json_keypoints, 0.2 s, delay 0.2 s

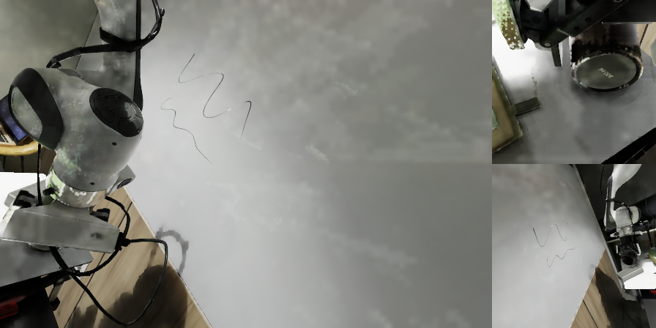R 350 -48 73, 10 27 -96, 91 -41 -2, 89. Camera 146 -447 510, 84 49 -25, 54 -65 53
{"arm": {"points": [337.1, -81.4, 187.7, 299.9, -26.3, 73.9, 399.5, -70.5, 72.1]}}

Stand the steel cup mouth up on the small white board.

{"arm": {"points": [349.2, -37.6, 200.8, 296.1, -23.5, 81.0, 395.0, -69.3, 81.4]}}
